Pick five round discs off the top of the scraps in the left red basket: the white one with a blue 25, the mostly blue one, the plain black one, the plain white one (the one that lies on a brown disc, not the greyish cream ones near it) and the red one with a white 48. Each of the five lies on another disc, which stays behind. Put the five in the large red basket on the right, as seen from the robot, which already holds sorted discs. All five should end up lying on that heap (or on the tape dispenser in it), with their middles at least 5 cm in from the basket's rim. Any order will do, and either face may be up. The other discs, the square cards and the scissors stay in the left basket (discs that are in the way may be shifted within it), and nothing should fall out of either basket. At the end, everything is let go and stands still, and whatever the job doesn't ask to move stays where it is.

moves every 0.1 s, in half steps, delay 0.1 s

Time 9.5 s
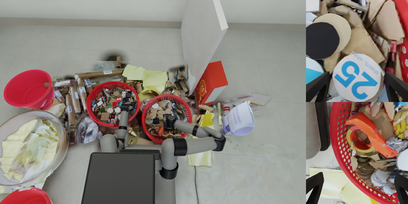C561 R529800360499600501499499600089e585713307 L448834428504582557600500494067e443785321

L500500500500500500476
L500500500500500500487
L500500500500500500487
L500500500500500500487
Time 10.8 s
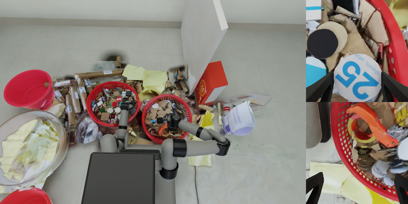C561 R538794360499600501498499600089e586706299 L452823426506582557600499491057e442785320

R567456493e488442440 L548462458498520501490
R562458501 L547474456496522502490
R541472500 L534484470497516499490
R536478499 L533478473499516498490
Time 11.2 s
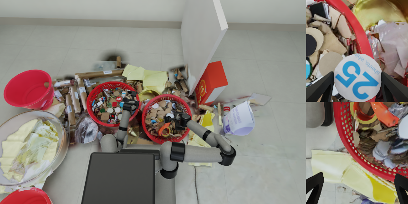C561 R550786358499600501499499600089e585695287 L463814420514582556597500477057e440785318

R532476496 L540470465498518501490
R545470499 L558460460498524501490
R533480498 L539474475500516500490
R522486499 L531472477500514500490
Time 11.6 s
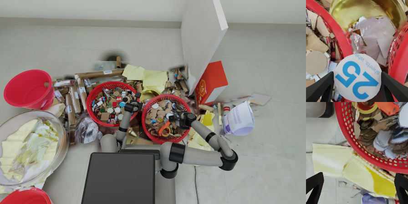C561 R556782358499600501499499600089e584692282 L471808414521582553594499465057e437785318

R520488498 L543470466498520501490
R525484500 L560458460500526500490
R518488499 L527470479502514504490
R508492498 L528494476500512504490
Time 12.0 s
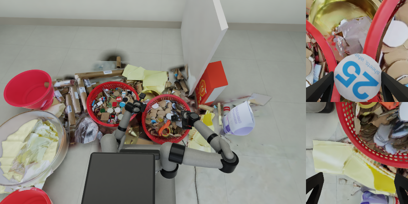C561 R560780358499600501499499600089e584691280 L481802408529582550588498453057e434783320

R502496499 L546510464499516503490
L565514451498522501490
L535506472500512500490
L530520475500512500490
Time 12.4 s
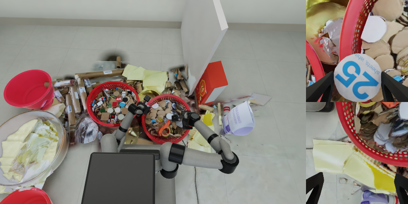C561 R560780358499600501499499600089e583690279 L489803402533582546582499443057e433782320

L539534472502516499490
L552548458498520501490e495508482
L530538472499512503490e501508486
L532538476498510501490
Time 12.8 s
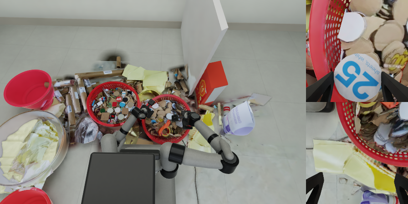C561 R560779358499600501499499600089e583690279 L497808397537582544576500435057e431783318

L540542474499512498490
L535546472498512501490
L524536480499510503490
Re490496499 L513522486498506501490
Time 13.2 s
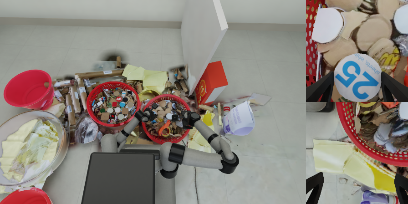C561 R561779358499600501499499600089e583690279 L504816393541582541571499430057e431783317

Re490496499 L510520493
R495492507 L511520494
R490494507 L511524492
R500508496 L513516491
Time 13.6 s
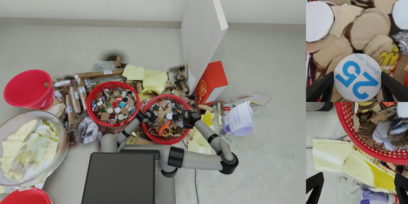C561 R561778358499600501500499600089e582690278 L505820392541582540570500429057e431783317

R503506496 L511514494
R502504499 L510512493
L510512493
L511512492
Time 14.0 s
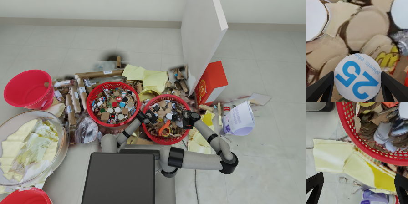C561 R561779358499600501499499600089e582690279 L507822391541582540570499429057e432784316

L510514493
L508510493
L506506494500500500514
L504502495500500500510e509506491
